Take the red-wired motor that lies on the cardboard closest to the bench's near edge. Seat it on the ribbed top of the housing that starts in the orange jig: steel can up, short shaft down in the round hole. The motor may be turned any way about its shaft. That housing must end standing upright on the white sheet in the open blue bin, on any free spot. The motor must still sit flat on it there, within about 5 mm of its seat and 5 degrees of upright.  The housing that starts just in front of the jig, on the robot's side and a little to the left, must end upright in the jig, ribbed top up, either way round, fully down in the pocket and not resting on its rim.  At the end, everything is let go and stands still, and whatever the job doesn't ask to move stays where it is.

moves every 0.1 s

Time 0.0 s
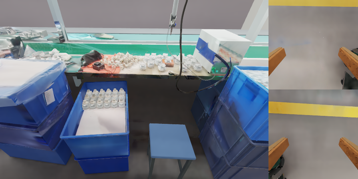C537 R611731254504597525600495501072e615628166 L395733231498597522600503499072e392621149 E500537

L491499499499500501500e496499500 B500500497
R498501497 L468496496497499504500e486497500
R498501497 L438488495496497507500e472494501
R499501498 L414477497495496509500e459489502
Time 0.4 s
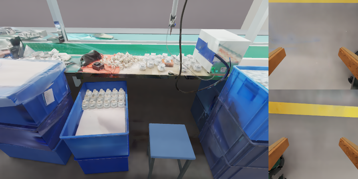C537 R611731254504597525600495501072e615628166 L375729229490598517600510502072e383619150 E500537

L398464501494496511500e449485506
L392449509495497512500e443480510
L398436518496499511500e441475514
L408424527497501510500e440471519
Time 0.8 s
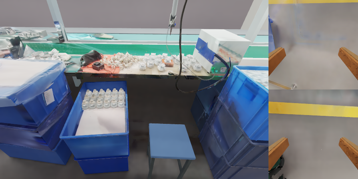C537 R611731254504597525600495501072e615628166 L331705234475596509597525504072e359610155 E500537

L426417535499502509500e444468522
L443415538499505507500e448466525
L462418538499507506500e456467526
L477426535500508505500e464469525
